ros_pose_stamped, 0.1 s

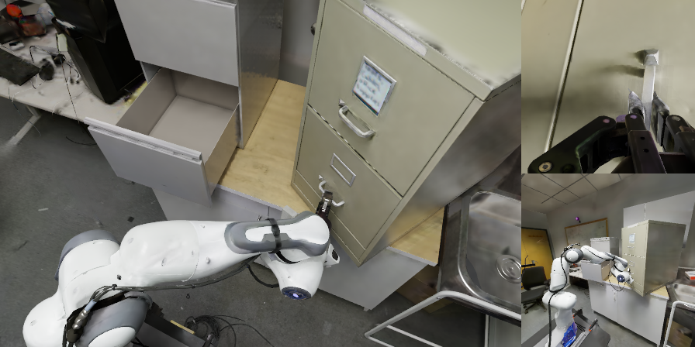R 666 -305 220, 96 7 -26, 26 0 97, 15. Camera 114 -339 1104, 50 23 -83, 44 -90 1
pose: {position: {x: 0.6665, y: -0.3047, z: 0.2203}, orientation: {x: 0.545, y: 0.578, z: 0.450, w: 0.409}}
gripper: {position: 0.0146}

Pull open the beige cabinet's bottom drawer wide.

pose: {position: {x: 0.6289, y: -0.2836, z: 0.2243}, orientation: {x: 0.523, y: 0.597, z: 0.458, w: 0.400}}
gripper: {position: 0.0000}
